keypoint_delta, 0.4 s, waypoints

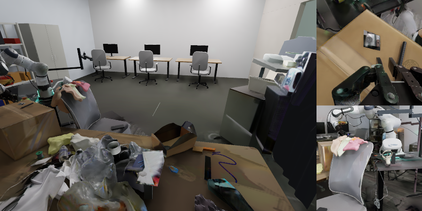R -1207 521 1271, -7 76 64, 98 -5 18, 17. Camera 867, 0 41 91, 100 0 0

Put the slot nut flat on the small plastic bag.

R500499499494499500502498502
